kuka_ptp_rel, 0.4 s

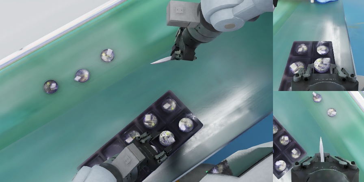R joints 80 69 -130 121 119 -21 1, 401 -122 152, 19 16 -97, 83 -56 7, 9. L joints 39 -26 36 -126 -29 25 21, 244 -2 43, 10 -74 -67, -99 -14 0, 41. Camera 136 163 967, 28 -18 -94, -54 -84 0

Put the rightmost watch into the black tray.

R: GRIP(0.0)
L: PTP_REL {A1 0.37, A2 -0.62, A3 0.59, A4 1.32, A5 0.88, A6 -1.03, A7 -0.02}
L: GRIP(29.5)
